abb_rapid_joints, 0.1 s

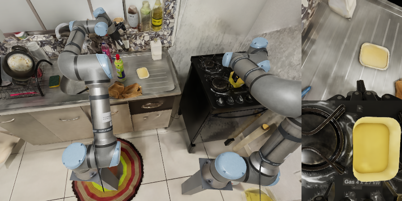R joints -95 -107 -98 -61 82 -24, 582 -575 320, 5 -14 -99, 32 -94 15, 73. L joints -80 -139 -47 -87 66 65, 830 255 333, 3 -41 -91, -83 -52 20, 1. Camera -193 4 1159, 56 2 -83, 6 -100 1
T_ROB_R: MoveAbsJ [-94.6,-107.0,-98.1,-61.3,82.0,-23.6], vmax, fine, tool0;
T_ROB_R: g_MoveTo 73.4;
T_ROB_L: MoveAbsJ [-80.3,-138.5,-47.0,-86.5,65.9,65.4], vmax, fine, tool0;
T_ROB_L: g_MoveTo 0.6;

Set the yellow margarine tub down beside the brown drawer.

T_ROB_R: MoveAbsJ [-93.4,-109.4,-95.5,-61.8,81.9,-22.4], vmax, fine, tool0;
T_ROB_R: g_MoveTo 47.8;
T_ROB_L: g_MoveTo 0.0;
